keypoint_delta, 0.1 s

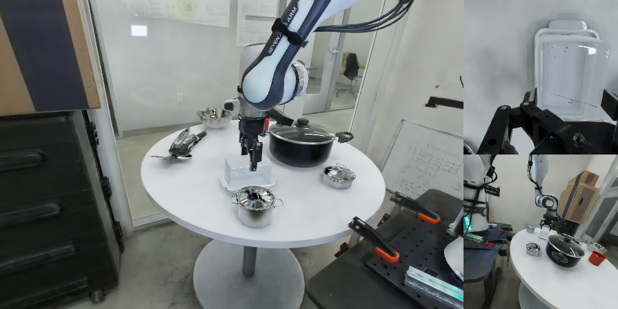R 59 355 644, 0 100 1, 26 2 -97, 78. Camera 431, 1 45 89, 100 -2 0

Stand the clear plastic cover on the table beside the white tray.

R522468491503501456499498538
